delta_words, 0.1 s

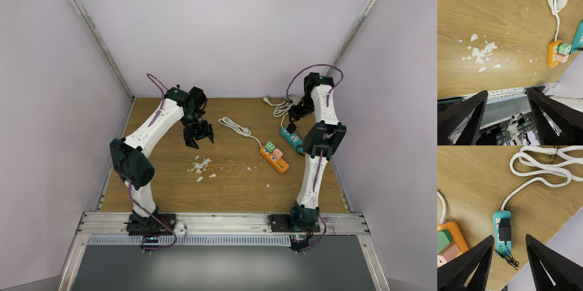R 391 726 596, -3 99 11, 86 -3 52, 48. L -60 646 394, 35 93 -16, 92 -31 23, 61. Camera 849, 0 86 51, 100 0 0

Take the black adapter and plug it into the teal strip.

R left 2 down 8 near 11 tipnear 3 tipleft 1 open 1 L tipaway 0 open 1
